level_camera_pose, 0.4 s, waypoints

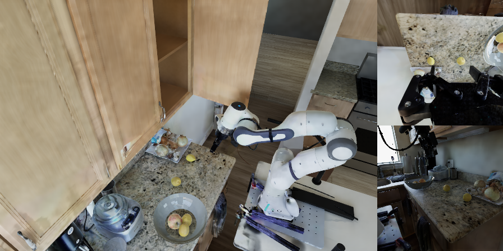R 150 953 955, -26 95 14, -44 1 -90, 86. Camera 1273, 0 64 77, 100 0 0
R538738489474595514456501410086

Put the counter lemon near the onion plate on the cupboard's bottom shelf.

R517767518481598509457500410087
